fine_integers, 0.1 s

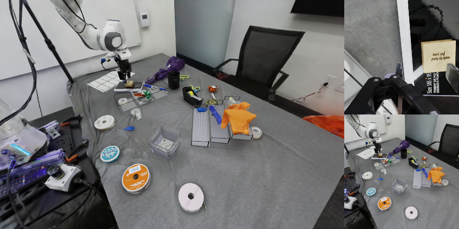R 543 236 75, -5 5 -100, 72 69 0, 66. Camera 308 -656 537, 40 62 -68, 81 -58 -6
54313,23608,7469,-12085,-28239,-387,6579

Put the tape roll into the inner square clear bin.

52265,20816,8149,-13311,-26804,-1091,2828
